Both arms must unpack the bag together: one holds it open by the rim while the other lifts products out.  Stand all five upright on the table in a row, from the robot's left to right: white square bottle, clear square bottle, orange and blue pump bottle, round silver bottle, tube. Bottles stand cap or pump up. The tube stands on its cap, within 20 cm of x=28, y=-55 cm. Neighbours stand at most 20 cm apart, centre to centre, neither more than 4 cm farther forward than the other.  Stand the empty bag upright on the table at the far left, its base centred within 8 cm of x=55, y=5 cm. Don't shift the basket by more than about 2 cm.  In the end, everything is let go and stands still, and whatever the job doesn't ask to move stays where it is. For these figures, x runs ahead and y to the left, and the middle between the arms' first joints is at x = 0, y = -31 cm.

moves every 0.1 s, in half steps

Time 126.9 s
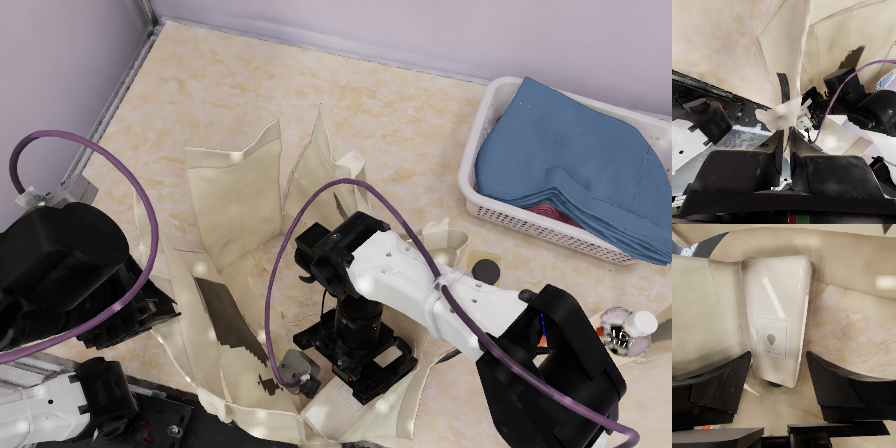C562 R511689284493587451431531565085 L456635295525585546584457534006

R491522504509494512500
R485524512515490517500
R481526515517490518500
R480530518517490518500
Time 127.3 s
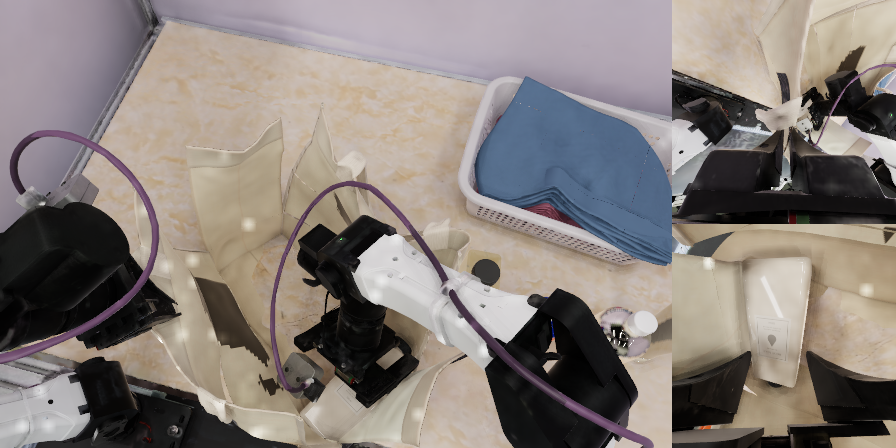C562 R511689284490588453429526565085 L456635295525585546584457534006

R484530517514492515500
R484530517513492511500
R485530516511494510500
R485530516511494510500
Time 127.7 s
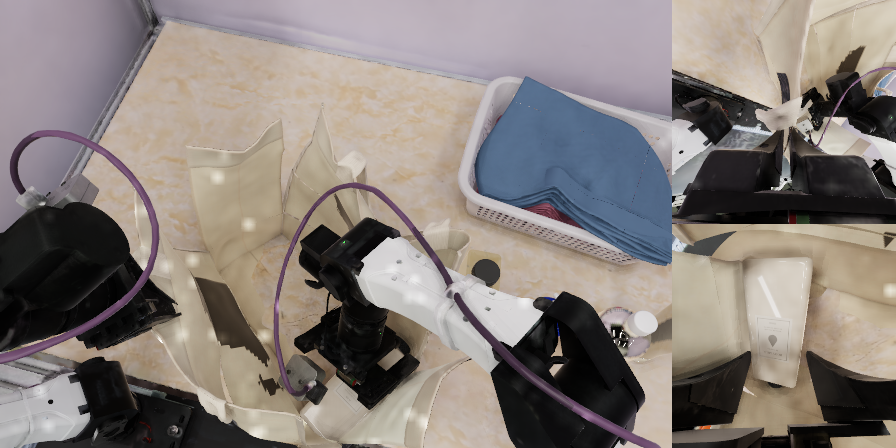C562 R510689284489588454427524565086 L456635295525585546584457534006

R485530516511494510500
R485530516511494510500
R485530516511494510500
R485530516511494510500
R490530511508496508500
R497532505508500508500
R502534500506502507500
R505536495505504505500
R503538497503504503500
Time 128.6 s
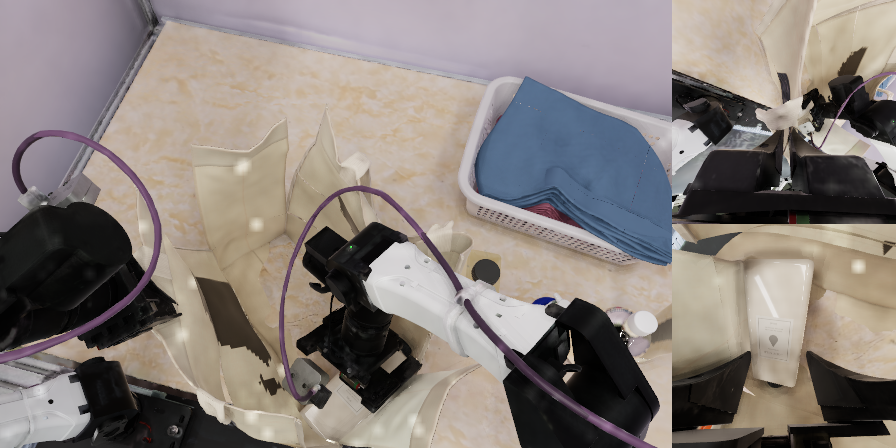C562 R511688283486589456427521565086 L456635295524585546584458534006

R503538497
R502538500
R502538500
R502538500
R502538500
R501538498
R502538500
R502538500
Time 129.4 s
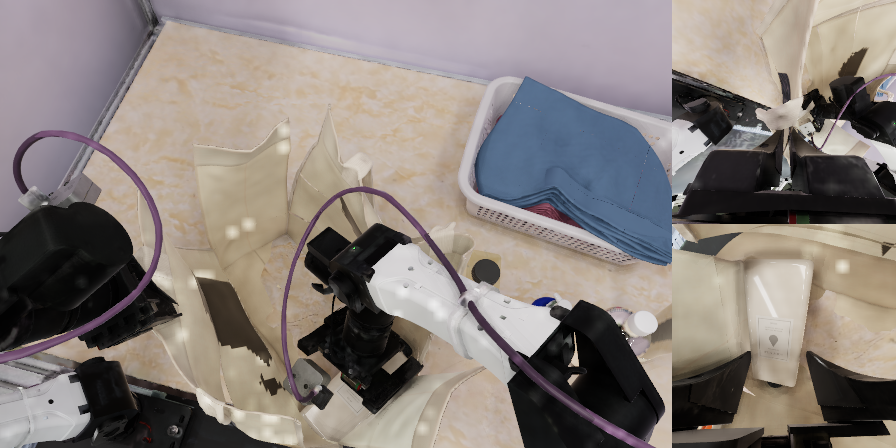C562 R511688283485589457427520566086 L456635295524585546584458534006

R499536502500502502460
R496532507501502504460
R481530521506498509460
R474530529509494510460
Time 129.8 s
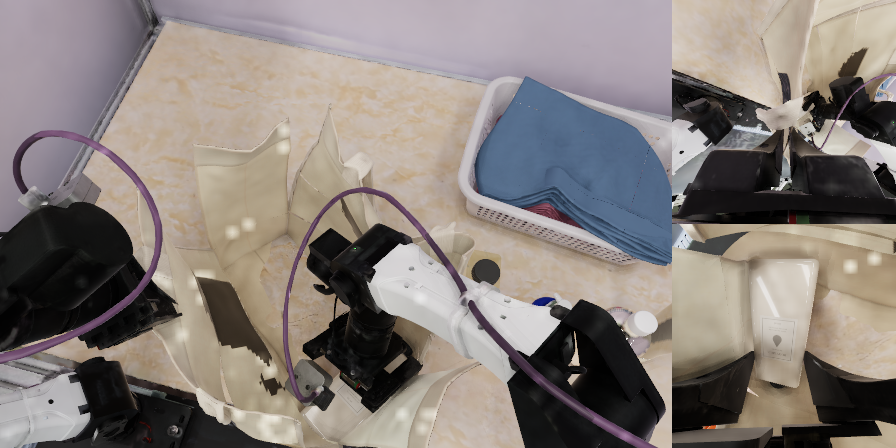C562 R512688282486588455428522565075 L456635295524585546584458534006

R469530533512494514460
R464528538515494517490
R466528537515496517490
R466528537515496517490
R466528537514496515490
R466528537514496515490
R466528537515496517490
R466528537515496517490
R466528537514496515490
R466528537514496515490
R466518537512496514490
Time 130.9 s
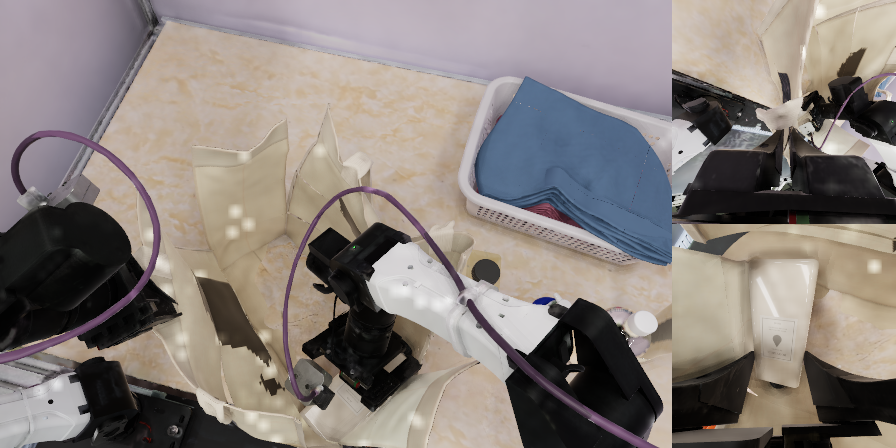C562 R512688282486588455427522565075 L456635295525585546584457534006

R466508537509498510490
R463490540507498504490
R461472543507498502490
R460456547517494502490
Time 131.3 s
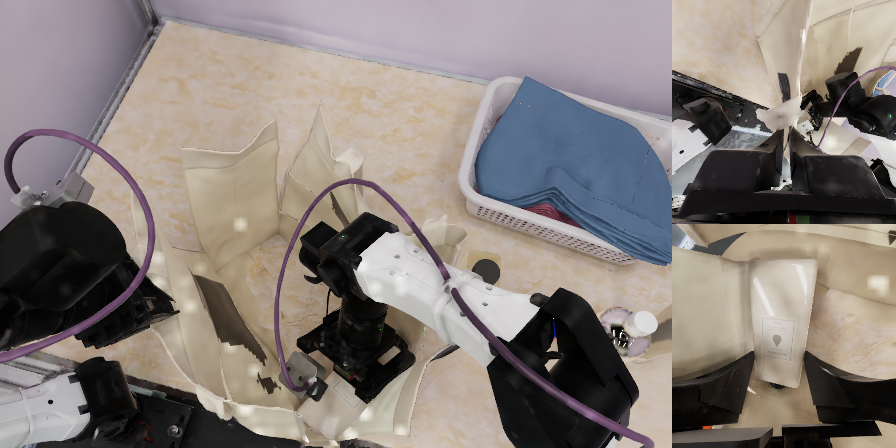C562 R510688284490587452427526563075 L455634296524584548583456535006

R461440551528492505490 L503506495
R461436549535492508490 L505506495496504501495
R464438544533494510490 L506508492494506500495
R469448541530498511490 L506508492494506500495
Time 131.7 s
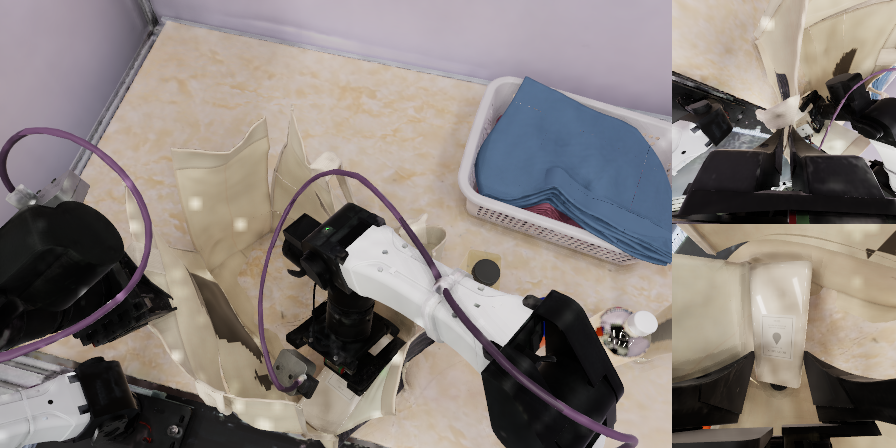C562 R508684287494590457424524560075 L454634296523584549583456535006

R472456536526500512490 L508508492494506500495
R473458534522502513490 L508508492496506499495
R473460532522502513490 L508508492496506499495
R472460530520504514490 L506508492496504501495
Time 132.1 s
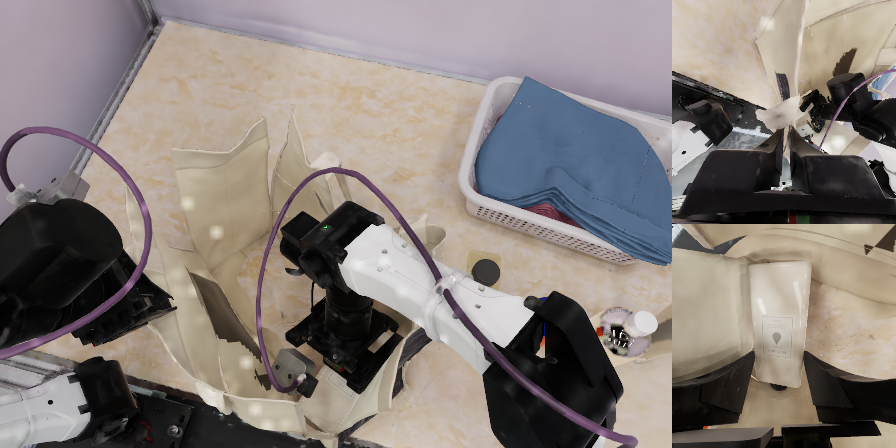C562 R508684289495591459423523560074 L454634296524584549583456535006

R472462528520504514490 L506508492496504501495
R476464520516504513490 L506508492
R485470506509502510490 L505508495
R495478495 L505508495
